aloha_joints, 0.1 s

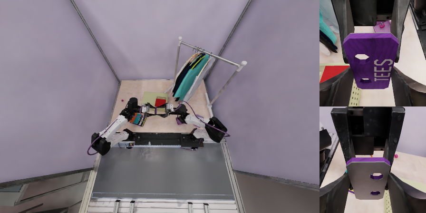R joints 46 72 29 56 -44 -7, 171 30 258, -1 99 17, 97 -4 25, 55. L joints -29 55 39 -5 59 34, 179 52 234, 1 -98 -19, -96 4 -26, 54. Camera -164 -15 962, 47 3 -88, 1 -100 -3
[-0.508, 0.968, 0.681, -0.086, 1.026, 0.594, 0.59, 0.794, 1.265, 0.498, 0.985, -0.770, -0.122, 0.60]

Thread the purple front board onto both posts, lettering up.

[-0.506, 0.968, 0.682, -0.087, 1.029, 0.595, 0.44, 0.794, 1.265, 0.498, 0.986, -0.770, -0.122, 0.81]
